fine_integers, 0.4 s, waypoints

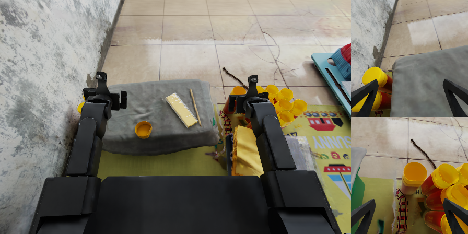R 612 -265 240, 77 -7 -63, 0 -99 12, 99. L 617 282 278, 86 10 -50, 2 -99 -17, 99. Base. Camera 219 23 775, 49 0 -87, -1 -100 0
61239,-26502,23995,27402,783,13012,9894,61680,28225,27838,-25958,1035,-14761,9893,0,0,0

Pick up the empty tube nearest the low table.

64740,-27938,23349,28477,-206,11206,8241,61668,28225,27823,-25967,1037,-14746,9889,0,0,1
